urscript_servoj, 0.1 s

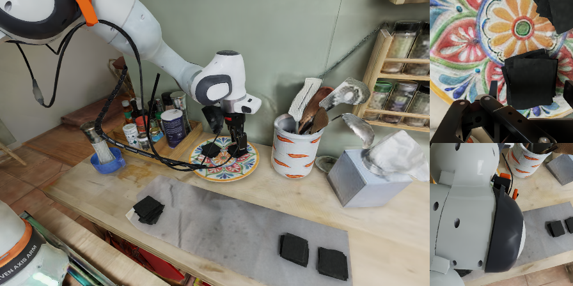R joints -8 34 -16 -104 13 141 13, 617 -264 39, 5 -5 -100, 71 70 1, 77. Camera 34 -536 524, 68 44 -58, 49 -87 -7
servoj([-0.1369, 0.6000, -0.2822, -1.8066, 0.2334, 2.4662, 0.2246])
rq_move(35)

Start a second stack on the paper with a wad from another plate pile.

servoj([-0.1363, 0.5898, -0.2806, -1.8183, 0.2330, 2.4662, 0.2228])
rq_move(37)
